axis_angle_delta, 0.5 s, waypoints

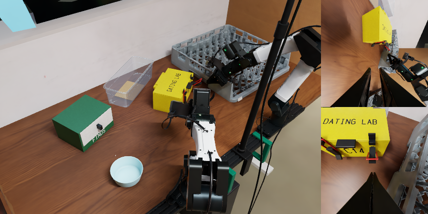R 330 -165 104, 61 34 -72, 49 -87 1, 0. L 195 83 157, 67 -52 -52, 28 -47 84, 17. Camera -356 698 881, 58 -48 -66, -63 -77 0

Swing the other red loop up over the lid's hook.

right position: 0.3 0.2 0.6; rotation: 0.62 -0.47 0.62 1.7
left position: 0.1 0.0 0.0; rotation: -0.26 -0.33 0.91 0.3; gripper: 1.8
